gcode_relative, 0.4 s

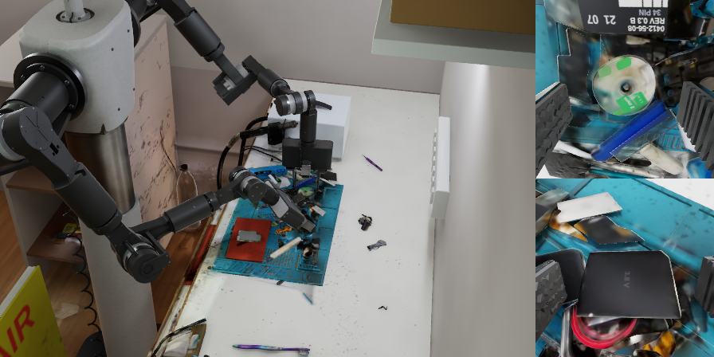R 565 72 21, 55 40 -73, 59 -81 0, 73. L 549 212 44, 0 -1 -100, -100 -9 0, 63. Camera 785 -1495 1327, -16 79 -59, 98 20 0

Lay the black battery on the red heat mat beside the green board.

T1 G91 G1 X1.4 Y0.8 Z0.9 A-0.1 B-0.4 C-0.4 S59.7
T2 G91 G1 X0.0 Y0.0 Z0.0 A0.0 B0.0 C0.0 S62.0
